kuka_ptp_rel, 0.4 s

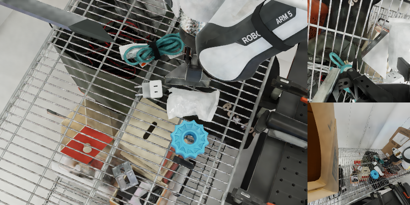R joints -9 31 1 -125 0 156 -27, 552 -84 66, -1 -1 -100, -34 94 -1, 73. Camera 446 332 845, 17 -34 -92, -90 -44 0

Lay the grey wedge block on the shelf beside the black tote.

PTP_REL {A1 -0.14, A2 -0.09, A3 0.12, A4 -0.10, A5 -0.18, A6 0.01, A7 0.11}
GRIP(72.4)
